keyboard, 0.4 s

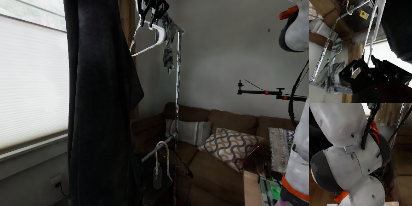R -35 -222 561, -35 71 61, -87 0 -50, 29. Camera 840, 0 19 98, 100 -1 0

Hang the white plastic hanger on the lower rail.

> r1 x29
